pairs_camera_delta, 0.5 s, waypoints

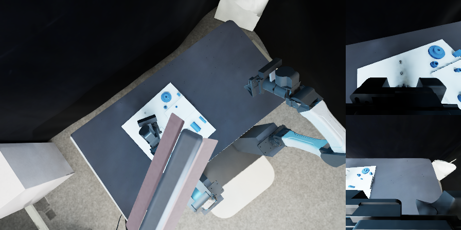R 372 -151 871, -44 -49 75, 80 -60 8, 74. L -118 62 1054, -26 -57 78, 94 -35 5, 23. Camera 1075, 0 -13 -99

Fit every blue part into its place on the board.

R: position x=+0 y=+0 z=+0 rotation rx=-0.1 ry=+0.1 rz=+0.0 | L: position x=+2 y=+1 z=+1 rotation rx=-0.4 ry=+0.4 rz=+0.4 grip=-1
